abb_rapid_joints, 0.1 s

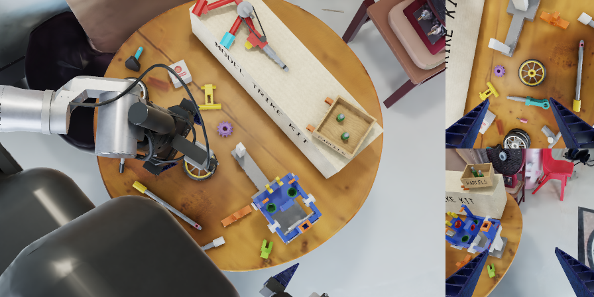R joints 39 -19 17 -119 -3 14 -86, 244 -214 211, 81 14 -57, 16 -99 -1, 103. L joints 0 42 -37 -114 23 60 120, 246 163 149, 26 -26 -93, -94 -27 -19, 92. Camera 166 -33 1312, 11 12 -99, 74 -67 0
T_ROB_R: MoveAbsJ [39.1,-19.5,17.2,-119.0,-3.3,14.4,-85.5], vmax, fine, tool0;
T_ROB_R: g_MoveTo 103.4;
T_ROB_L: MoveAbsJ [-0.4,41.5,-37.2,-114.3,23.4,59.7,120.4], vmax, fine, tool0;
T_ROB_L: g_MoveTo 91.9;

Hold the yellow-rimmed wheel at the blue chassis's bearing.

T_ROB_L: MoveAbsJ [-7.7,38.9,-42.0,-107.8,24.8,63.9,125.9], vmax, fine, tool0;
T_ROB_L: g_MoveTo 91.5;
